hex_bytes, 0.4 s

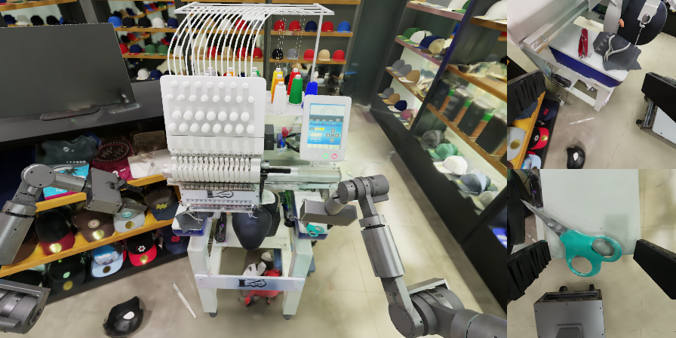R 244 731 572, -3 93 35, 99 6 -8, 81. L -408 639 617, 65 67 36, 48 1 -88, 95. Base. Camera 766, 0 63 78, 100 -1 0

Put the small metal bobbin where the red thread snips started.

9B77697348088137F6988800800800800800800001800800808
